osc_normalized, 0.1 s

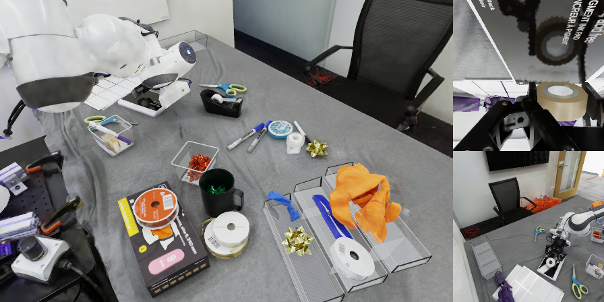R 541 286 46, -29 74 -61, -94 -35 2, 52. Camera 269 -720 609, 40 62 -67, 81 -58 -5

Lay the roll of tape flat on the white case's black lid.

[0.000, 0.000, 0.000, 0.005, -0.001, -0.004, -0.76]
